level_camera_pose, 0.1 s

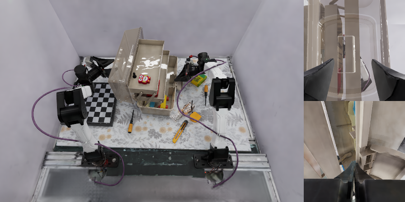R 132 830 657, -90 42 12, 41 91 -7, 0. L -238 718 681, 67 -4 74, -4 -100 -2, 70. Camera 947, -2 86 52, 100 2 0
R533707414410542512541591493000 L440679420567496574496400498070

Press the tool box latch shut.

R535715414415551512550586490000 L441682421568498574496400500070
